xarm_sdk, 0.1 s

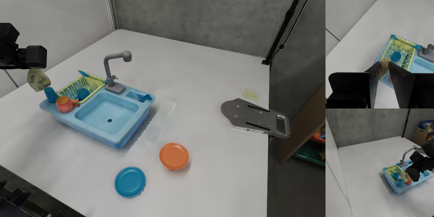R 484 233 271, 59 28 -76, 44 -90 0, 15. Camera 206 -359 576, 65 28 -71, 40 -91 1
arm.set_servo_cartesian([484.3, 232.8, 270.7, 179.8, -40.9, 26.1])
arm.set_gripper_position(147)

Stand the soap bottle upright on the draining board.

arm.set_servo_cartesian([489.3, 205.2, 255.2, 179.8, -41.5, 26.5])
arm.set_gripper_position(90)
